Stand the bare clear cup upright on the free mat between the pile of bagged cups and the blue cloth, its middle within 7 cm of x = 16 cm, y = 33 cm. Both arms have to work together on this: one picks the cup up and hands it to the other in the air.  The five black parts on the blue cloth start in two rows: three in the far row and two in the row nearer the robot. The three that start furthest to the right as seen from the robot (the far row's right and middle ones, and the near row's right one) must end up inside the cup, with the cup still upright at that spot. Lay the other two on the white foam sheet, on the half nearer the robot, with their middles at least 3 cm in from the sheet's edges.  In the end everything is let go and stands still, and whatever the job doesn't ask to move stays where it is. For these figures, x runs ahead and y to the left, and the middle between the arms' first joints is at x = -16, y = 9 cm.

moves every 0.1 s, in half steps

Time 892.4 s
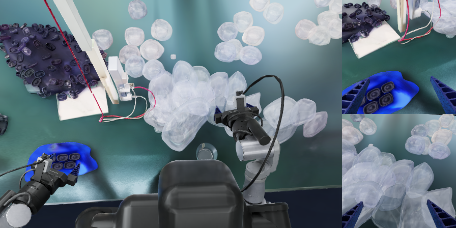C571 R560748348485558580598499519104e574744244 L402751293526557578594502466103e411698181

R497508480492498499460 L514500505486484499460
R495516458482496499460 L527502512472468496460
R491524433474496496460e546492505 L549500514468466496460
R488528417468494496467e558488508 L549502514466462496474
R487538405462490493479 L551498516464458495487e439494568
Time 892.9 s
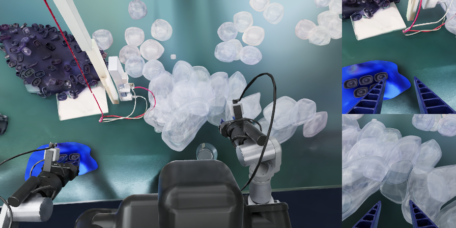C571 R558755332483575564597502523044e582742245 L408752294511573567599494491047e403687186

R487540405460492493492 L551492522462452497500e422504603
R485548407460492495500e633444520 L548490526462448499500e407492644
R493558407461488491500 L546488525462448501500e404466681
R492560419464490493500 L542488523462448503500e419430707
R493560429466492494500e539470513 L539490521462450503500e450382717
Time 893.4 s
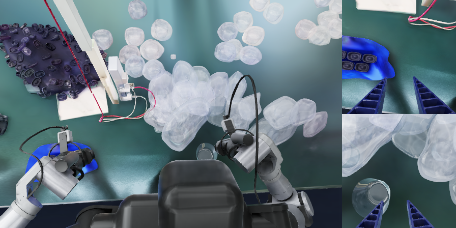C571 R554769309483593533596507528039e601733248 L419753298495591542595492529045e388679216

R496548448472494496500e531474514 L535492517464454503500e500308715
R499534466480496497500 L523492516466458503500e585236703
R499518484492500497500 L505496508480474505500e582322618
R498506494e508492503 L493498508492486505500e550418554
Re510492503 L496502500
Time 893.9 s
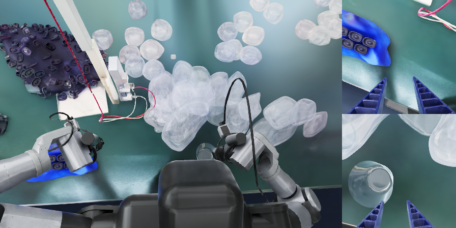C571 R554775303485596522595508529039e605730250 L424752301486596523587500550045e396644249

hold
hold
hold
R487516507
R475534514
R475552514e503494516
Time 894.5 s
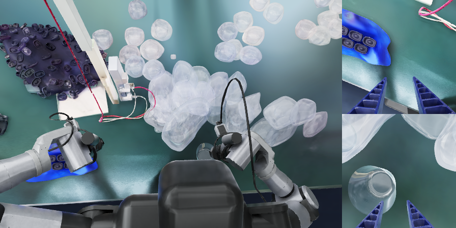C571 R551779305484596523595509529039e604731251 L424752301487596523587500550045e396644249

R481562515e511488513
R495556512
R495546508
R498526504
R500510498e506494502
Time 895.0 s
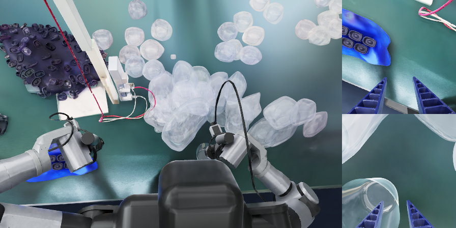C571 R548789307485596523595508529039e604730252 L424752301487596523586500550045e396644249

R502504498e508494505
hold
hold
hold
R502502500498500500461
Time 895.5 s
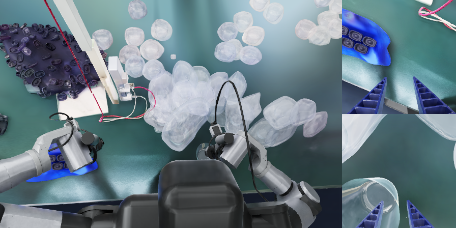C571 R548789307485596523595508529039e605729253 L424752301487596523586500550045e396644249

R502500500498500500461
R502498502500500500476
hold
hold
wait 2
R498476498 L518500499494496494500
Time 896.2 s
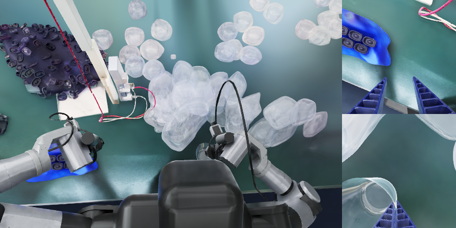C571 R549789307485596522595509529003e605729254 L425752300488597521586500551045e396643250

R496452498 L536500497489492485500
R482422501 L550498500485490481500
R470404500e501468568 L562500499480486476500
R436408503e477470591 L572500499478484474500
R419424504 L578500500476482472500
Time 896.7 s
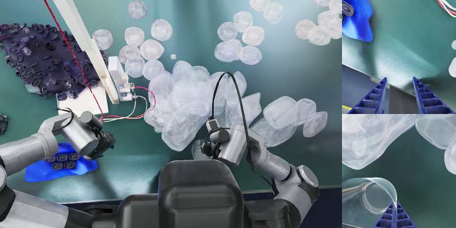C571 R540769306485596522596509528003e601724268 L442752298507600503577493564045e403640259

R394452498 L582500500474484470500
R390474502e425464595 L582500500476484470500
R386492500 L580500498476482470500
R386498502 L582500498474482470500
R392502500e404480547 L580506498474482470500
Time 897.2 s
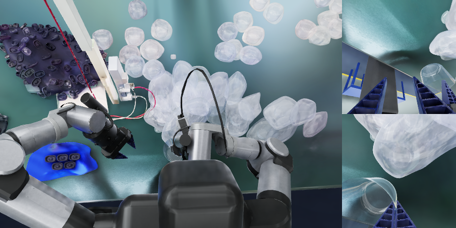C571 R511764306484596522595509529003e580718288 L465751297536592483561490578045e407645271

R400502503e411472542 L581510496474482470500
R424502502 L571528489484488479500
R446500500 L561544486493496489500
R474500502 L545548481496500496500
R490500501e502466522 L531546484
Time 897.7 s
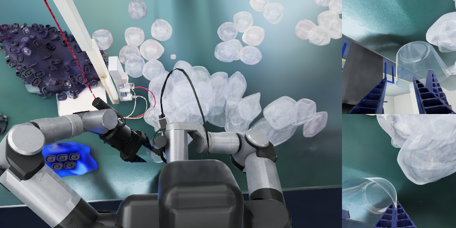C571 R496764305484596521595509529003e566714293 L480760294549584477553492584045e411654280

Re512456525 L521534488
R504500506 L515524491
L506512496
Re504490506 L502504498
Re504486506
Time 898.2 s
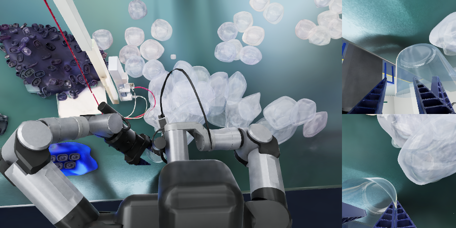C571 R496764306484596522595509530003e568709296 L483764293549584477553492584045e413657283

hold
hold
hold
L498500500502502500460
L498500500500502500460
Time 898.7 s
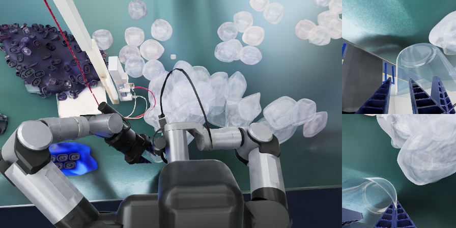C571 R496764306484596522595509530003e568708297 L483764293549584477554492584031e413657283

L498500500500500500470
L500502502500500500490
L500500502500498500494
L500500502500498500494
L500500502500500500494
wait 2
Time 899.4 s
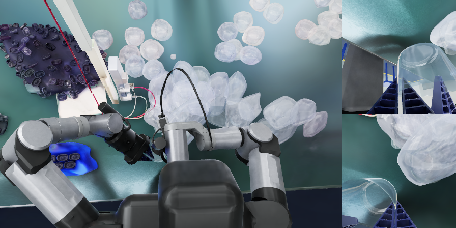C571 R496764306484596522595509529003e568708297 L483764292549584476554492584007e413657283

hold
hold
R500498498500500500536
R500496498500500500536
R504474494500498500526e507462519
R507450492502500500507e508442525 L500500494
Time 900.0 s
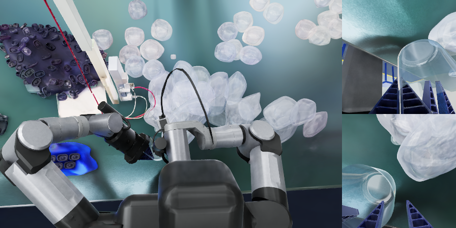C571 R497763304485597520595509529037e568706298 L483765293549584477554491584004e413657283

R524424498 L500500496
R545412493
R577440514 L480500503500496500497
R602476530e619454485 L459500507500490500497
R616500531e637452466 L435502511500484500497
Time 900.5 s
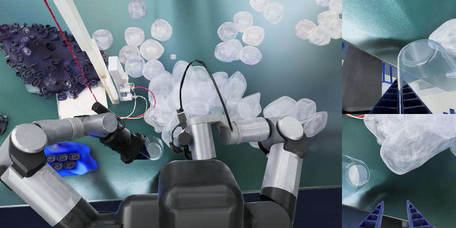C571 R516749306485596522595508530038e587693298 L478764294551584479550491586004e409657280

R616500533 L425502513500482500497
R610502528 L406508519500478500497
R604500530 L394512520500476500497
R578500524 L394536520500472502497
R557500518 L404558519498472502497
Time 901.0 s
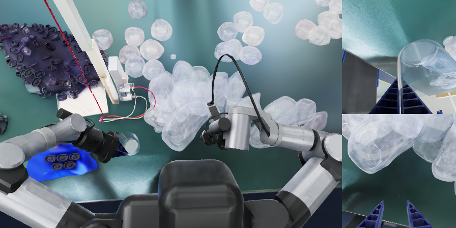C571 R542750313485596522595508530038e611686285 L454769299554584490531491595004e398661269

R527500510 L433576513498476502497
R508498507 L457582509500478502497
R498498504 L482570501500484500497
R498496504 L488560499498486500497
R498496504 L496542502500490500497
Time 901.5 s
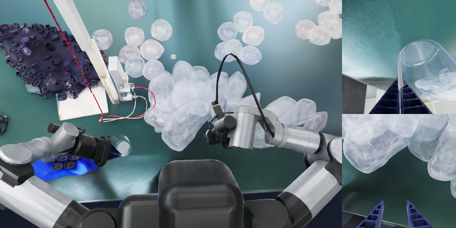C571 R544750313485596522595508529038e614685283 L446786301555584499516491598004e396672269

R498498504 L498530500500494500497e491530489
R498498504 L500514500e493520489
hold
hold
hold
hold
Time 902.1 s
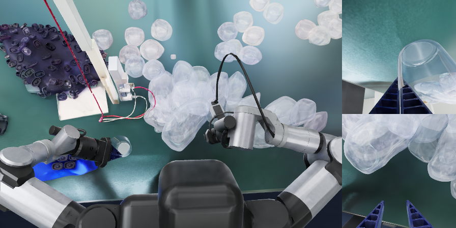C571 R544750314485596522595508529038e614685283 L446789301555583499514491599004e395675268

L498498500500498500540
L498496500500498500540
L500474498500500500530
L502454500500500500510
L492424501
